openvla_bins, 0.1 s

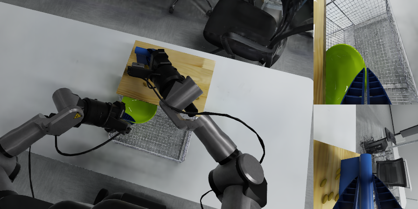R -28 -192 873, -36 -60 71, 17 -79 -59, 26. L -101 67 914, 64 22 74, -39 92 6, 3. Camera 1054, 0 -30 -95

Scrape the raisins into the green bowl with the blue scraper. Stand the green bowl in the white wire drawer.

126 135 126 123 127 129 0 128 128 128 128 128 128 0
